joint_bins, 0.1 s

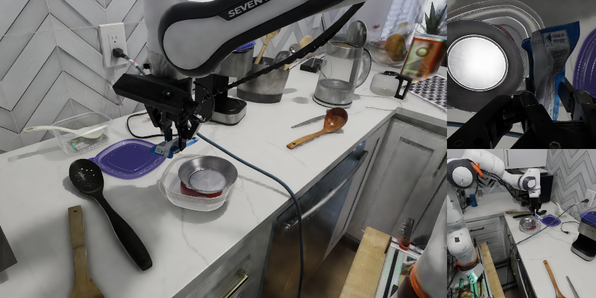R joints 4 0 7 -116 -6 121 94, 564 98 122, 7 -7 -99, 98 18 6, 32. Camera 159 509 468, 47 -70 -53, -81 -58 6

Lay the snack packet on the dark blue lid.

129 135 128 137 125 128 129 0
